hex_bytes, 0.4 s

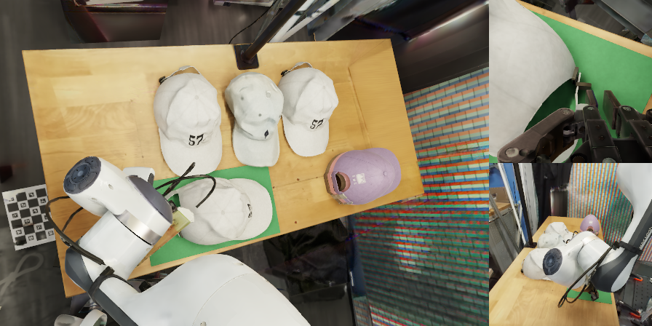R 128 845 -63, 50 80 -33, -74 21 -64, 11. Camera 886, 37 92 13, 93 -38 0

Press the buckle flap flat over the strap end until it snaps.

7C57EB8687FE80080AFF9
